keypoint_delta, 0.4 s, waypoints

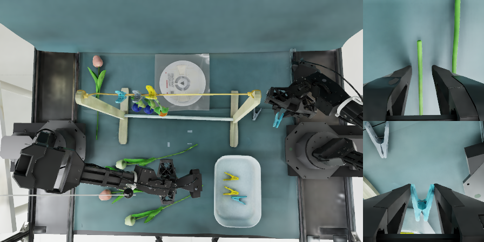R 308 862 115, -8 97 -25, 94 -1 -35, 22. L -80 957 -117, 1 100 -1, 3 -1 -100, 20. Camera 975, -3 99 10, 100 3 0

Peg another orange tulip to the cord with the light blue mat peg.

R500500500504500498496500501 L496511502494501496493500505
